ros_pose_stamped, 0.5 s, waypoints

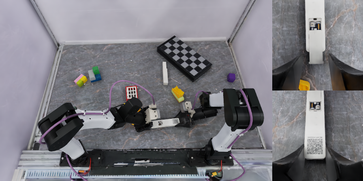R 181 -162 18, -10 93 -37, 99 10 0, 36. L 165 -21 38, 9 -76 -64, -100 -9 -2, 45. Camera -164 13 955, 49 3 -87, 0 -100 -3
right_pose: {position: {x: 0.1806, y: -0.1625, z: 0.0184}, orientation: {x: -0.555, y: -0.613, z: -0.376, w: 0.418}}
right_gripper: {position: 0.0358}
left_pose: {position: {x: 0.1645, y: -0.0213, z: 0.0383}, orientation: {x: 0.667, y: -0.614, z: 0.318, w: 0.276}}
left_gripper: {position: 0.0454}

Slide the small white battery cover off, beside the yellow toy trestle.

right_pose: {position: {x: 0.1797, y: -0.1644, z: 0.0154}, orientation: {x: -0.559, y: -0.617, z: -0.367, w: 0.415}}
right_gripper: {position: 0.0091}
left_pose: {position: {x: 0.1642, y: -0.0198, z: 0.0300}, orientation: {x: 0.672, y: -0.614, z: 0.308, w: 0.275}}
left_gripper: {position: 0.0464}
